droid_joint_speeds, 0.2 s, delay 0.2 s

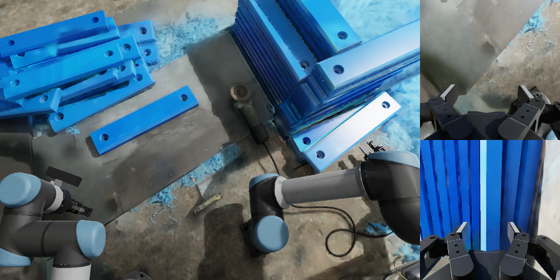R joints -291 -44 88 -48 -30 -87, 150 -835 59, 99 15 -3, -3 -1 -100, 56. L joints -204 -118 113 -84 -90 18, 318 279 306, -2 1 -100, -67 -74 1, 85. Camera 66 -71 1209, 30 -13 -94, -39 -92 0

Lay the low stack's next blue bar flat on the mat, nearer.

[0.09, -0.04, 0.08, -0.05, 0.09, 0.01, 0.35, 0.00, 0.00, 0.00, 0.00, 0.00, 0.00, 0.00]
